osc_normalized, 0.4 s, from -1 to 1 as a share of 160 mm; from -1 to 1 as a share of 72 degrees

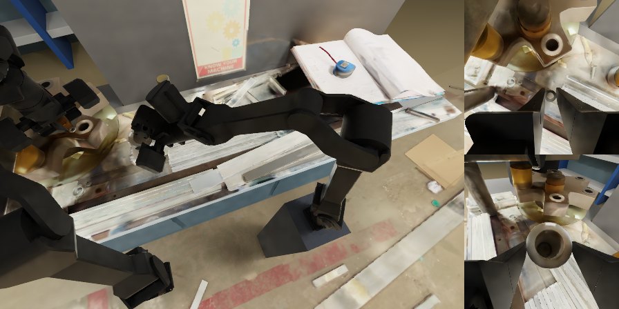R 326 169 158, 43 75 -51, 89 -46 7, 54. L 379 320 216, 31 16 -94, 47 -88 1, 12. Camera -28 43 597, 46 -16 -87, -34 -94 0

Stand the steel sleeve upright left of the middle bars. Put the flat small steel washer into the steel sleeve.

[-0.071, 0.074, -0.101, 0.023, 0.031, 0.003, 0.66, 0.000, 0.000, 0.000, 0.000, 0.000, 0.000, 1.00]
